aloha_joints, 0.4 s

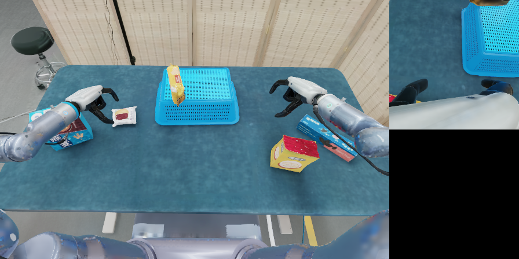R joints 44 -56 9 -100 -55 43 9, 472 -242 190, 6 67 -74, 99 6 14, 81, tips -8 82 132, -15 149 142, -21 81 86, -34 82 69, -52 82 66. L joints -36 -61 -11 -96 54 45 -4, 457 290 149, 12 -58 -81, 99 4 12, 81, tips -5 77 135, 7 146 145, 16 75 90, 28 82 72, 46 81 66. Camera -4 -2 704, 58 2 -82, 4 -100 0
[-0.633, -1.070, -0.196, -1.674, 0.951, 0.793, -0.074, 0.81, -0.005, 0.077, 0.135, 0.007, 0.146, 0.145, 0.016, 0.075, 0.090, 0.028, 0.082, 0.072, 0.046, 0.081, 0.066, 0.772, -0.980, 0.166, -1.741, -0.958, 0.758, 0.153, 0.80, -0.008, 0.082, 0.132, -0.015, 0.149, 0.142, -0.021, 0.081, 0.086, -0.034, 0.082, 0.069, -0.052, 0.082, 0.066]

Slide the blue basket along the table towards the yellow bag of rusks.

[-0.764, -1.138, -0.249, -1.470, 0.972, 0.550, -0.265, 0.79, -0.005, 0.077, 0.135, 0.007, 0.146, 0.145, 0.016, 0.075, 0.090, 0.028, 0.082, 0.072, 0.046, 0.081, 0.066, 0.943, -1.076, 0.185, -1.488, -0.918, 0.475, 0.264, 0.78, -0.008, 0.082, 0.132, -0.015, 0.149, 0.142, -0.021, 0.081, 0.086, -0.034, 0.082, 0.069, -0.052, 0.082, 0.066]
